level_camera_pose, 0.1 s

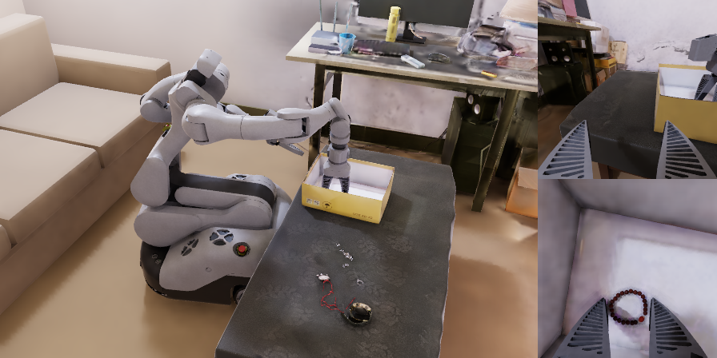R 264 1198 1633, 1 100 4, 98 0 -20, 73. L 146 1121 1897, 92 38 -12, -12 0 -99, 119. Base. Camera 1221, 0 56 83, 100 0 0
R566799658501600504598500480073 L537780724592538488488500401119 B500500500

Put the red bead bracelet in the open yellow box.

R566799658501600504598500480077
